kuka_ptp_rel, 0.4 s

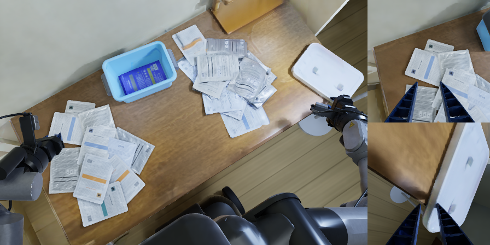R joints 32 -53 -24 -66 95 -25 -17, 135 -747 23, 46 -41 -79, 59 -53 62, 28. L joints -43 46 -24 -96 48 72 75, 532 201 159, 54 -20 -82, -34 -94 0, 39. Camera 191 -97 1009, 18 -11 -98, -53 -85 0

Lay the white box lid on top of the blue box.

R: PTP_REL {A1 0.15, A2 -0.50, A3 0.07, A4 -0.62, A5 -2.36, A6 0.27, A7 -3.00}
R: GRIP(26.3)
L: GRIP(39.8)
